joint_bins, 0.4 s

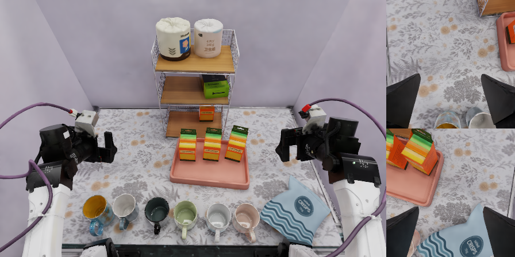R joints -10 64 77 -51 -18 -12, 293 -313 294, 79 17 -59, 20 -98 -1, 90. L joints 13 61 68 -40 20 13, 307 327 275, 85 -14 -51, -17 -99 -1, 90. Camera -97 12 862, 64 0 -77, 0 -100 0

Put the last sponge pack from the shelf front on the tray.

128 128 128 128 128 128 255 141 139 148 106 138 141 255
